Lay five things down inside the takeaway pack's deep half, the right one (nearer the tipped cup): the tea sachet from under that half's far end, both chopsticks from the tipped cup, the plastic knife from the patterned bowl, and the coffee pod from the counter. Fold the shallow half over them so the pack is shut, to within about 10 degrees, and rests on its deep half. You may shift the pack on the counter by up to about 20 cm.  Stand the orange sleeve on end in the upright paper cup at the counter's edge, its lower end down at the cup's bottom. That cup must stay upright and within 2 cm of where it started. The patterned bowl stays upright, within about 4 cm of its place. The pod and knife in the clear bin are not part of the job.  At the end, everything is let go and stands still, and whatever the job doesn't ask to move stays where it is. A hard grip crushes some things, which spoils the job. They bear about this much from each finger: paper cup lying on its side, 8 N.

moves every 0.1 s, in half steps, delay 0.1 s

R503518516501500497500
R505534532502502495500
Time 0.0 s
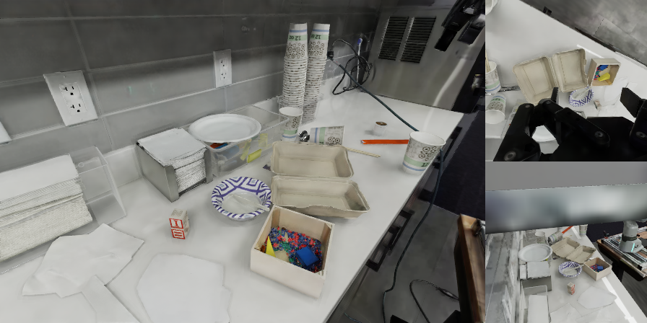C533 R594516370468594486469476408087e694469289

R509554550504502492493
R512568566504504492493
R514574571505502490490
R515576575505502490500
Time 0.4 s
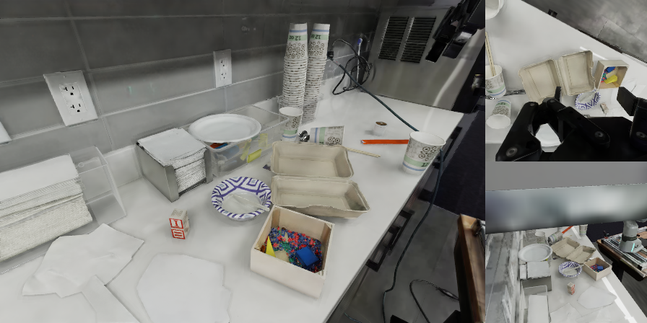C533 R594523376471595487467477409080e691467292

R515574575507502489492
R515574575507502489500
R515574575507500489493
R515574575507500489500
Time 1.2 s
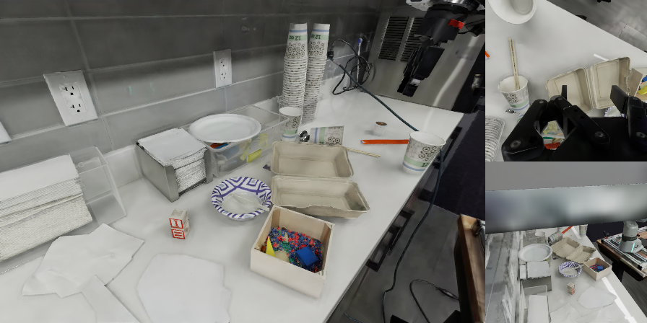C533 R597543394479597491462483409065e679460301

R516570577506502487493
R514570578506500487500
R513568580506500487493
R512566583506500487500
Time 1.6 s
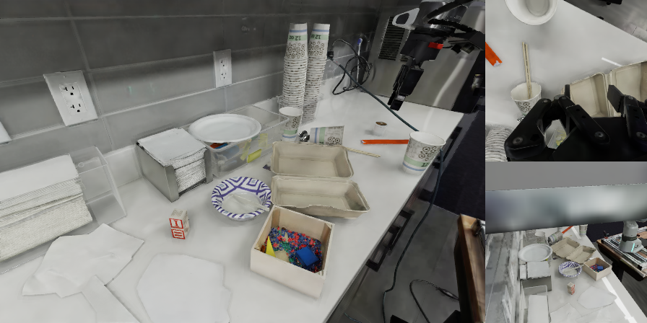C533 R600556404484599493458487410057e669457308

R509566582506500487492
R506566580505500490500
R505566581505500490493
R505568581505500490500
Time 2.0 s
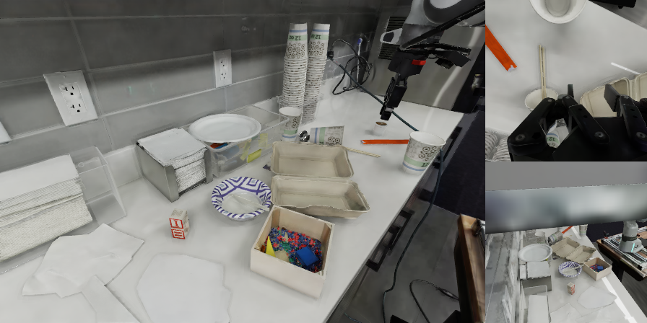C533 R602566413490599496456492410049e659455316

R505568581505500490493
R503568582505502490500
R505570581505502490492
R504568579505500490500
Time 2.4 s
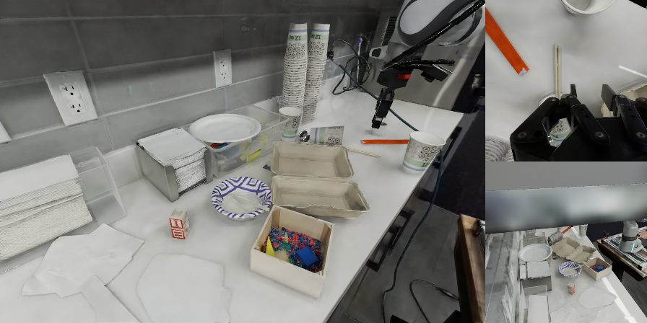C533 R604576423495600498455496411041e646456324

R503550563504500492500
R503546552504498492500
R502542542
R502540537
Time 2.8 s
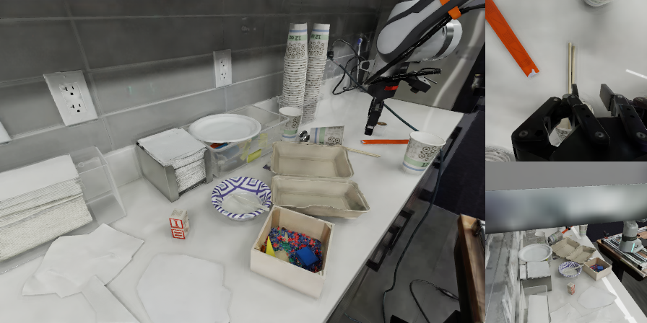C533 R604585430499600499454499411038e635460331

R503536533
R503530527
R499524522
R496520518
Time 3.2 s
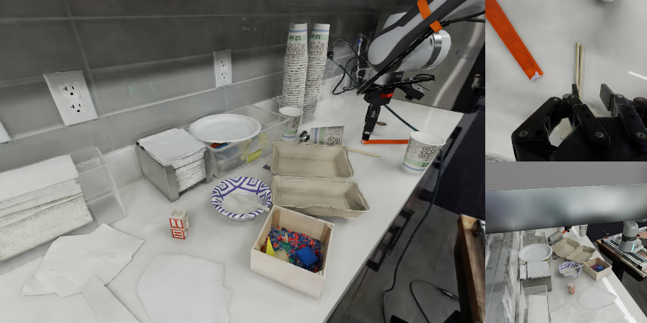C533 R605591432501600499454499411038e629462335

R494518515
R494518515
R494518515503500501500
R496514512
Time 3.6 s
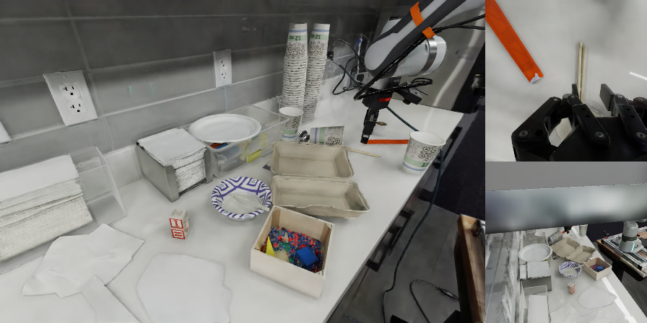C533 R605594433501600499454500411038e627463336

R496508512
R494502513
R494498513
R494496513
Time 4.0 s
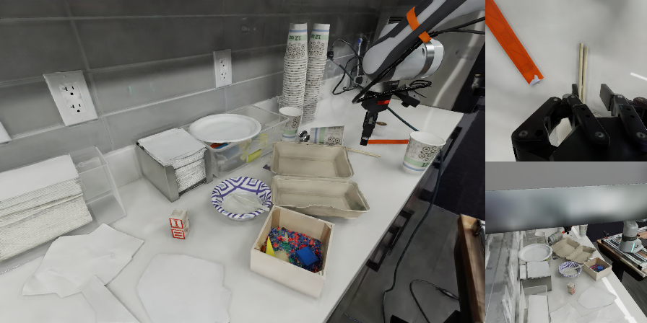C533 R605596433501600499454500411038e626464337

R495498510
R498500505
hold
hold
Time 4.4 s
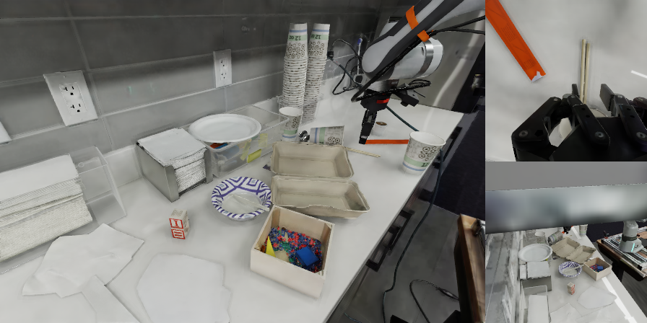C533 R605596434500600500454500411038e626464337

hold
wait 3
R500518500500498500500
R500532500500496500500
R500538500
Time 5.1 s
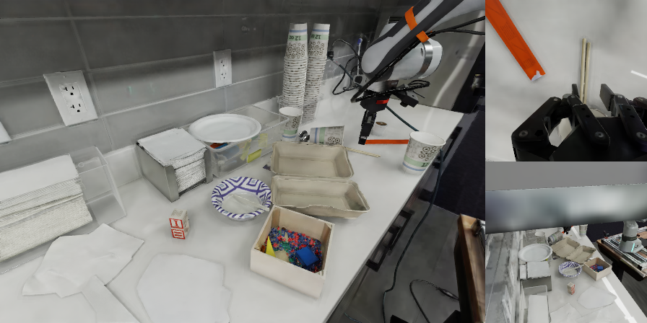C533 R604597434500600500454500411038e625465338

R502542499
R502538499
R502528499
R502522499
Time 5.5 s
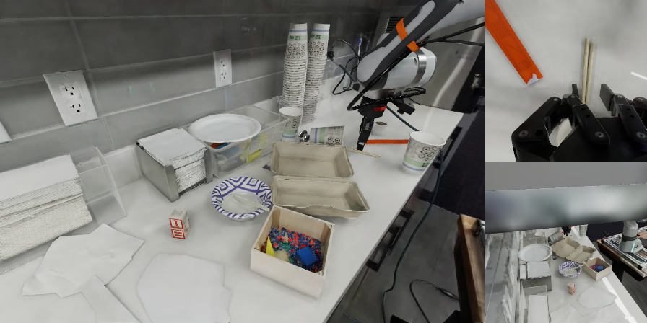C533 R604602434500600500455500410038e623467340

R500518500
R500516500
R500514500
R500514500
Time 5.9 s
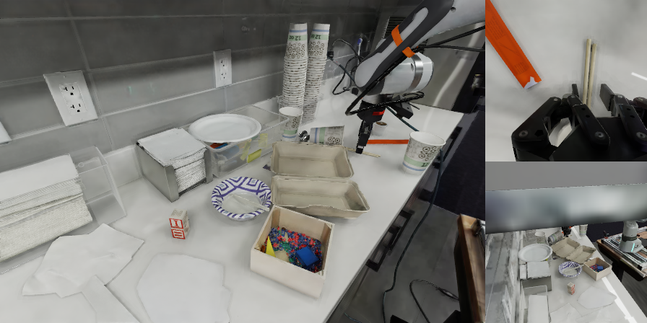C533 R604605434500600500455500410038e621468341

R500514500
R500510500
R500506500
R500506500500498500462
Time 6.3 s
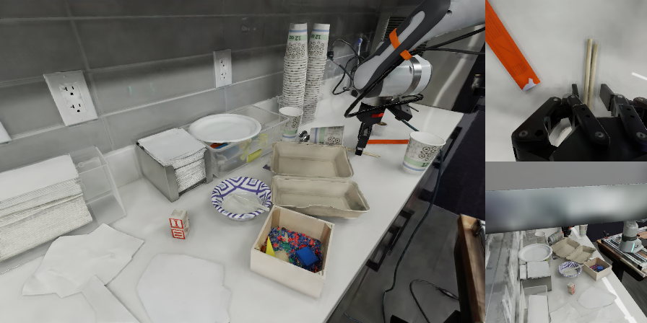C533 R604607434500600500455500410038e620469342

R500506500500498500462
R501506497500500500464
R501508496500500500475
R502508493497500499485
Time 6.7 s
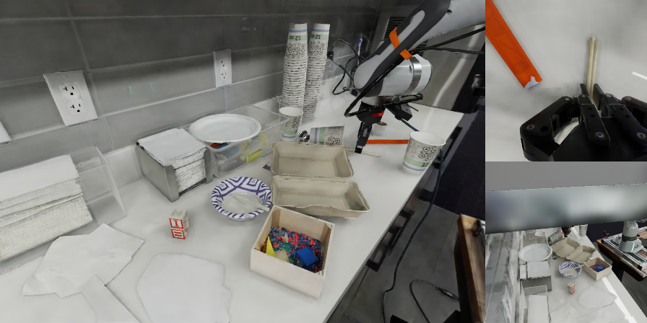C533 R604606435500600501456501410014e621469342

R501508491497500499491
R501508491497500499492
R501508491497500499492
R501508491
R501508491
R501508491
R501508491
R501508491
R501508491
R501508491
R501508491
R501508491
R501508491
R501508491
R501508491
R501508491
R501508491
R501508491
R501508491
R501508491
R503492490496500495492
R507474489494500489492
R523456486490496482492
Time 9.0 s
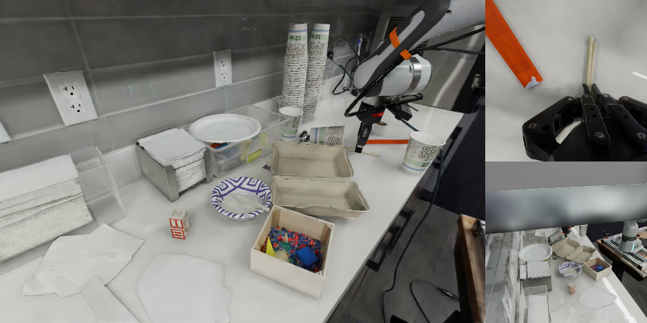C533 R604606435500600501456501410008e621469342

R539438484488494477492
R558426484490490476492
R571418486492488477492
R580418481493488481492
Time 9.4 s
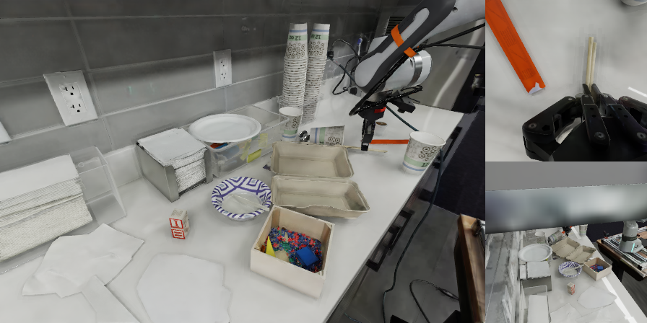C533 R610603434511599495462500408008e621468341

R583422478494488483492
R583426471495490487492
R584430467496490489492
R564412463498494494492
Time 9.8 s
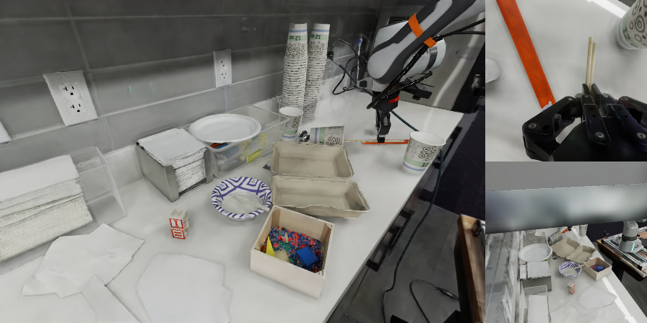C533 R622595433520598494469501405008e626464338

R545394464500500500492
R511380464502506506492
R490374463504512511492
R465392459504516511492
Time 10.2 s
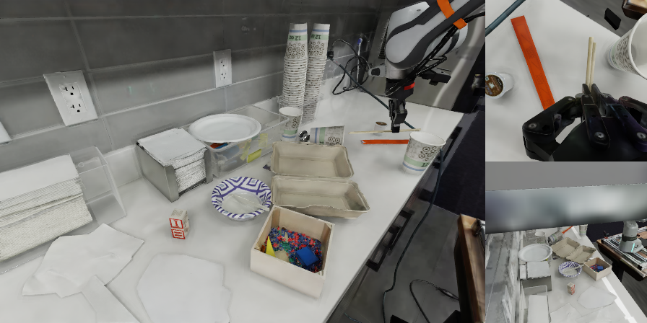C533 R627583431522597494470501404008e635460333

R451410456506516511492
R438434454505516509492
R431454452504516507492
R427470449504516505492
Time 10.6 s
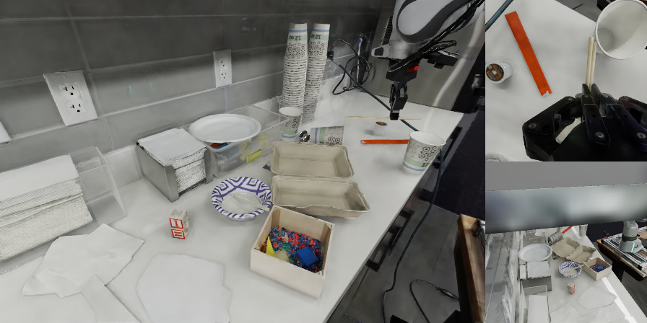C533 R620572428516599495465501406008e644457326

R427480449504516505492
R427484449504516505492
R426486451504516507492
R424486452505516509492
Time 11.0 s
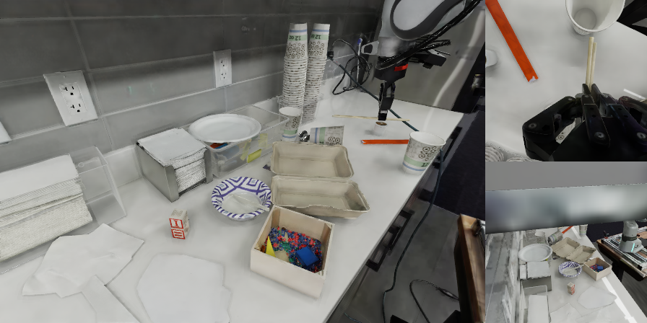C533 R606570421513599496460501409008e645456324

R421486455506516511492
R419490456506516511492
R419492456504516511492
R422498457504516511492
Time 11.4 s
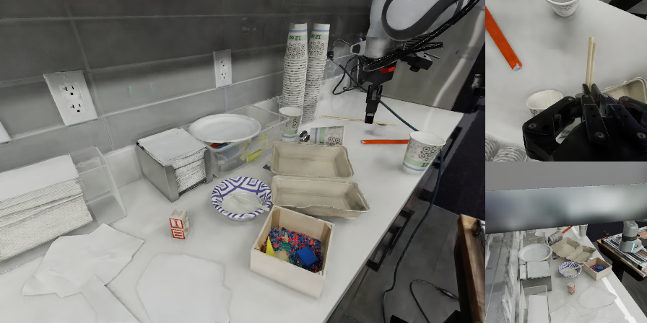C533 R593570415510599497455502411008e645456323

R422504459506516511492
R425514460506518511492
R426522462506518511492
R429532465506518511492
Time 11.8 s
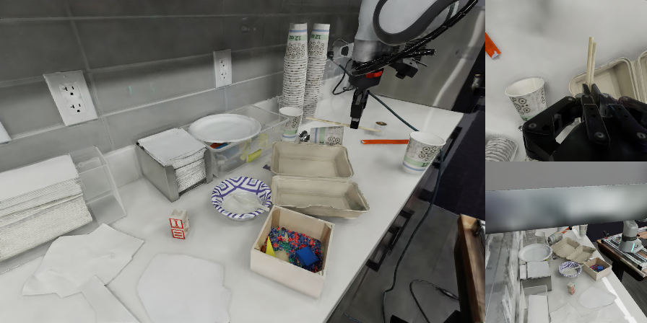C533 R580572410505600499450501413008e643456322

R431540471505516509492
R435548472505516509492
R436552473504516507492
R439556477504516507492
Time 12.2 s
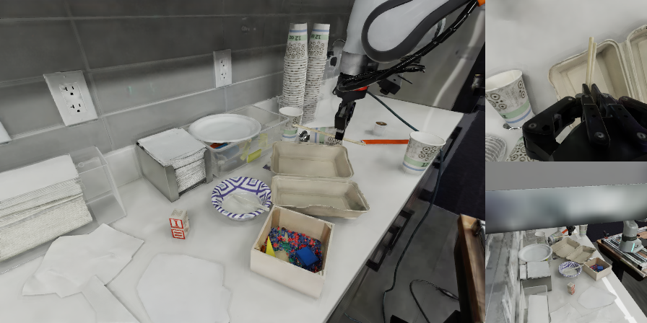C533 R569579405500600501445500416008e638457323

R442556478504516507492
R454562484504514505492
R469562490503510503492
R482548496503508503492
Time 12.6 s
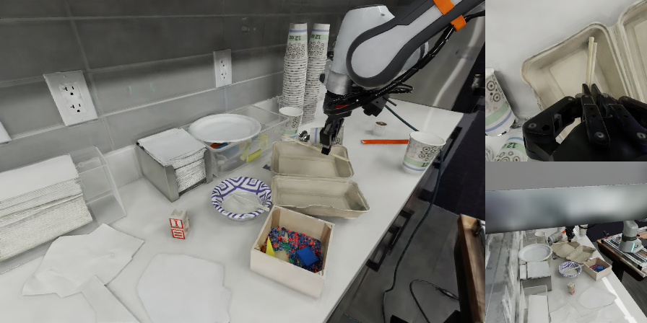C533 R561589401497600502441500419008e629459324

R489540499503506501492
R494530500
R496524501
R496518501
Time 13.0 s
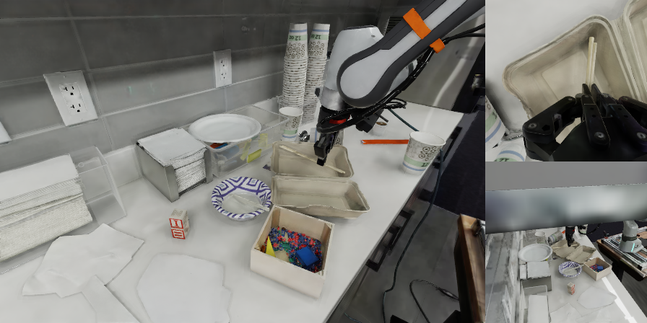C533 R559597400497600502439500421008e623461326

R499510503
R499508503
R499506503
R499506503
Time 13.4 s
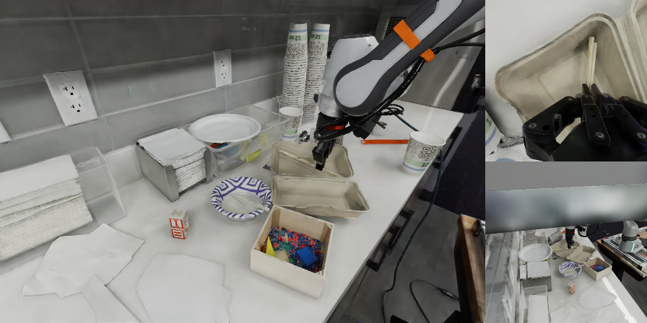C533 R559601400498600503439501421008e620463327

R499506503
R501504502
hold
R501494502
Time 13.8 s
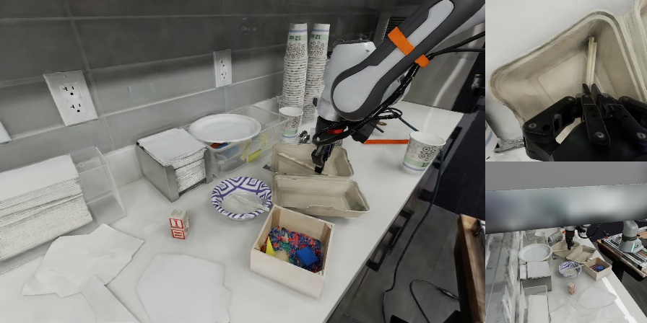C533 R559604400498600503439501421008e618464327

R501490502501500504518
R501488502501500504518
R501488502501500504518
R502490499501500502509
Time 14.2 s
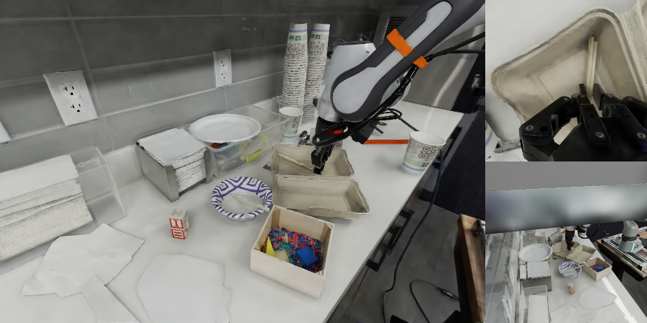C533 R559604401497600503439501421021e618464327

R501490497
R502490495
R502492495
R503496497
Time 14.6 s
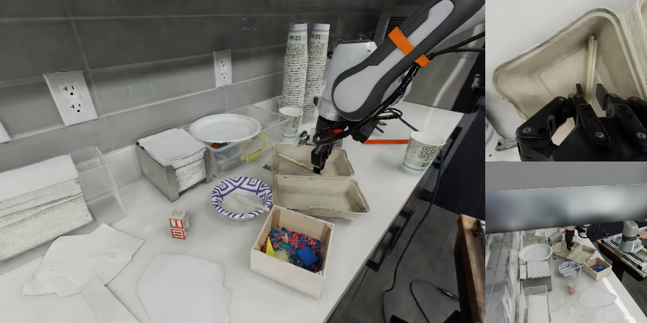C533 R559603401496600503438500421026e618463327

hold
hold
hold
hold
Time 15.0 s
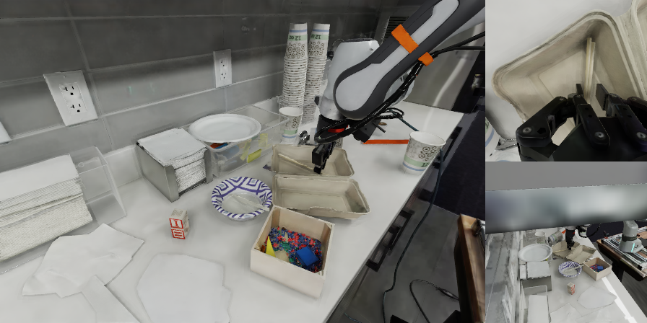C533 R559603400496600503438500421026e620463327

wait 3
R501476504
R501450504
R513426513
R523410517
R540424531498504501505
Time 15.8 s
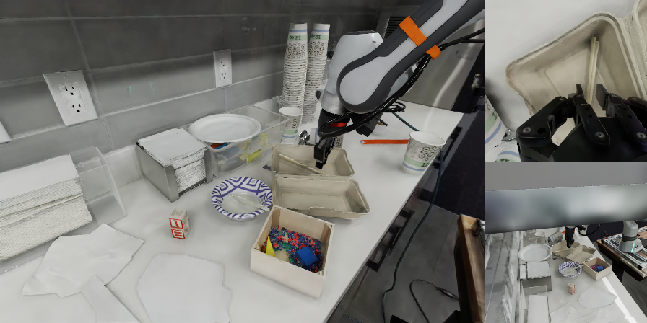C533 R560597402496600504440501420026e623461326

R556442540498506501505
R567468547497504499506
R573486553
R576494554496494495505
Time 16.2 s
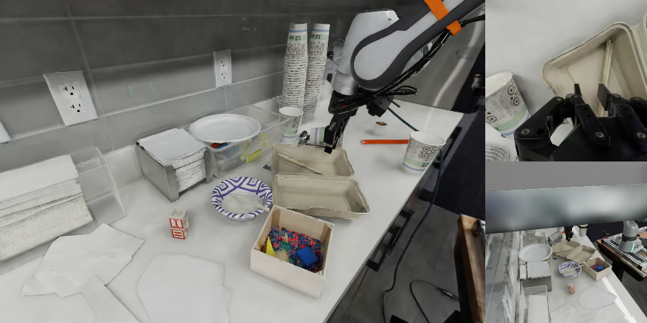C533 R567589408495600505439501421031e630459325

R574496555496490493500
R570496556494484489506
R568494561494480487500
R567496566494476483500
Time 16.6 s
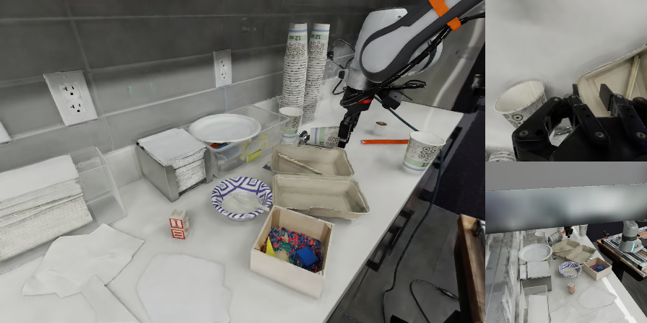C533 R581588416498600503443501418037e632459327

R566500570493472481500
R569502571495470479500
R570504573494468477500
R570504573494466477506
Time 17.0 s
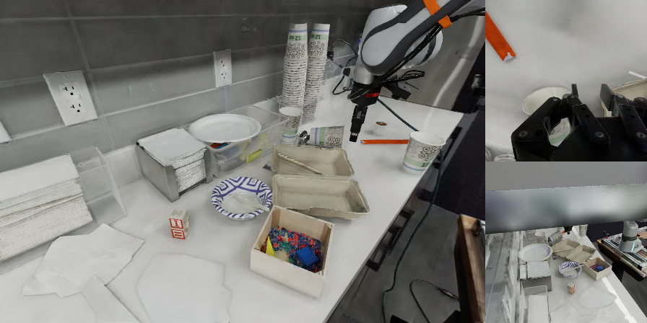C533 R592587425505600500455502411038e631460330

R570504575493466475506
R570504575492466475506
R570504575492466475500
R570502575492466477500
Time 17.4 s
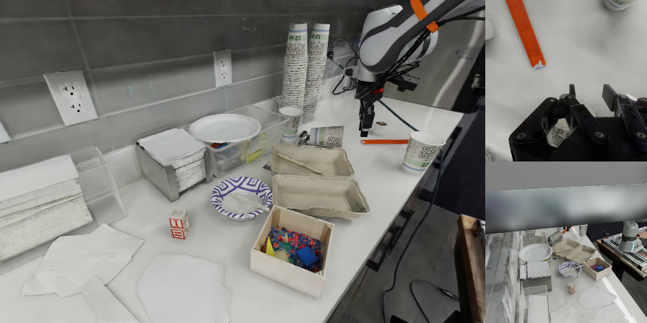C533 R602587432514599500470504405044e628462334

R570502575494466477500
R570504573494468477500
R568504570492468477500
R546504554493478481500
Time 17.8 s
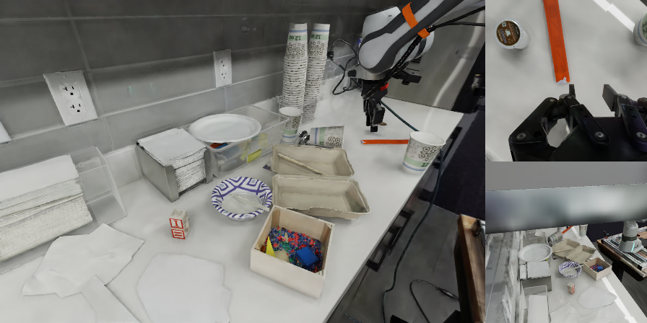C533 R615587443525597501490503401045e624466340

R539516546495482485500
R532524538495486487500
R531528534496488489500
R526528531497490491500
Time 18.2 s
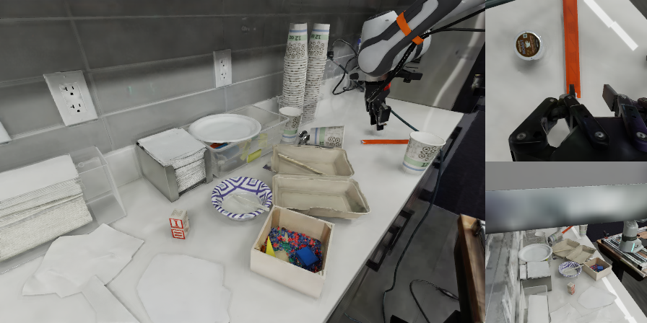C533 R622589448531595501499501400045e622469343

R518528528500492494500
R511526526501494496500
R505526521
R503526520
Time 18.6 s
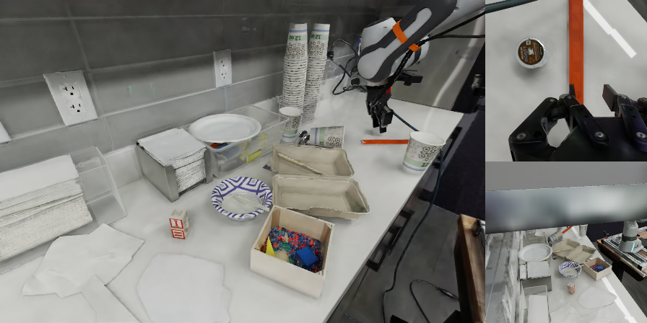C533 R626592449534594500503499400045e621471346

R500526519
R500526517
R497524516
R494520515
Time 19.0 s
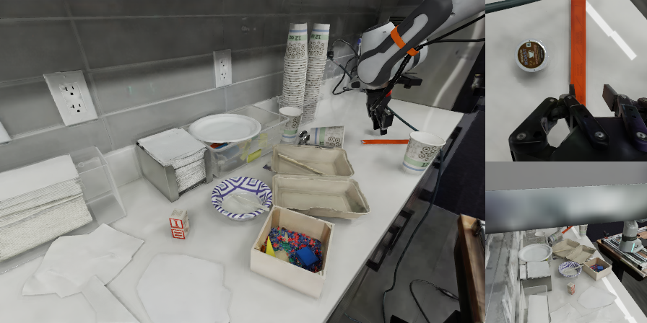C533 R627594450535594501503499400045e620472347

R492516513
R490512514
R489512512
R491510511
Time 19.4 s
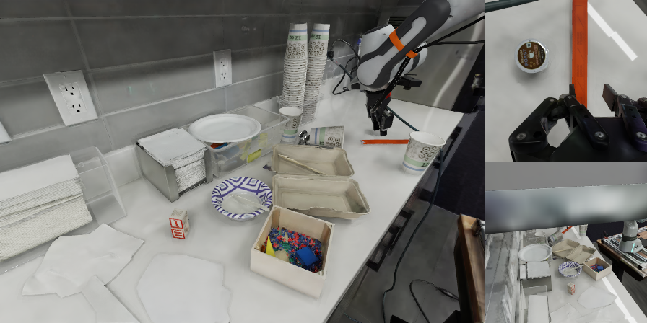C533 R628595450535594501504500400045e620472348

R492508509
R496504506
R497502503
hold
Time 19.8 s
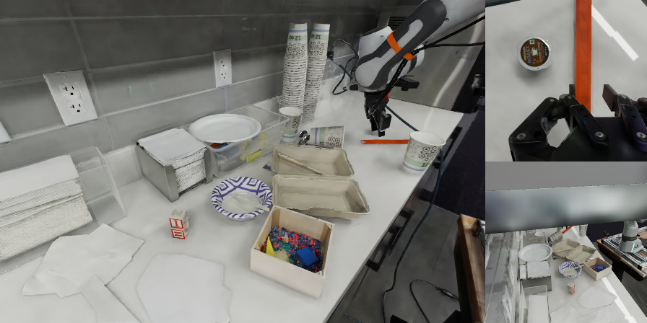C533 R627597452535594501504500400045e619473349

hold
hold
hold
hold
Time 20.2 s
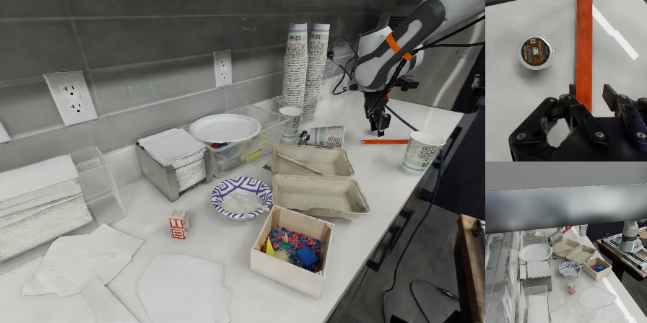C533 R627597452534594501504500400045e619474349

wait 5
R503516497
R506530498
R506540498500498500500
R508542499
R509540501
R509532501
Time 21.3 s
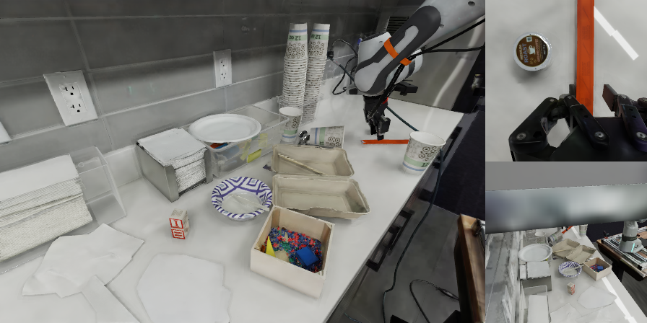C533 R628601452534594501504500400045e618475351

R506524500
R506522500
R504520499
R504522499
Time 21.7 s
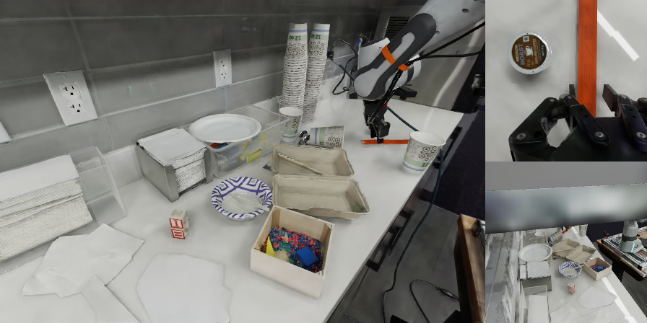C533 R629604452535594501504500400045e617477352

R503522497
R501518497
R501512497
R499508498500500500460
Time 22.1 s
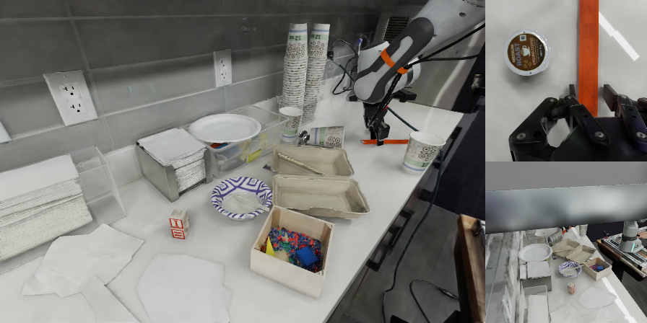C533 R629606452535594501504500400045e617477353

R499506498500500500460
R499506498500500500460
R500508494500500500468
R502510493500500500473
